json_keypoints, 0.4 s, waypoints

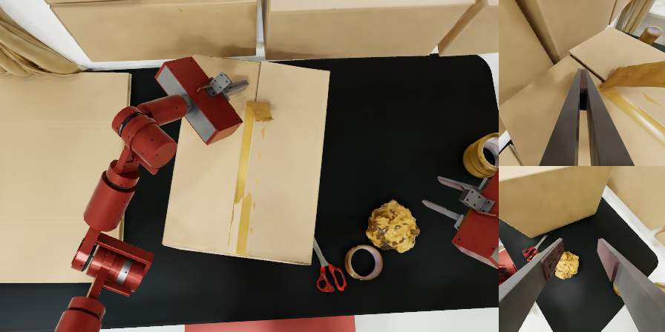R 404 -311 294, 43 45 -78, 80 -59 9, 48. L 642 61 287, 43 -60 -67, -82 -57 -1, 0. Camera 285 60 1221, 20 -1 -98, -4 -100 0
{"right": {"points": [352.8, -365.7, 387.7, 377.2, -291.1, 290.9, 431.2, -331.3, 297.1]}, "left": {"points": [590.0, 133.7, 367.5, 633.6, 55.6, 286.8, 650.0, 67.1, 287.0]}}

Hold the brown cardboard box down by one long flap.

{"right": {"points": [435.6, -281.5, 408.2, 457.2, -187.5, 329.2, 517.9, -208.9, 349.0]}, "left": {"points": [590.0, 133.7, 367.5, 633.5, 55.6, 286.8, 649.9, 67.1, 287.0]}}
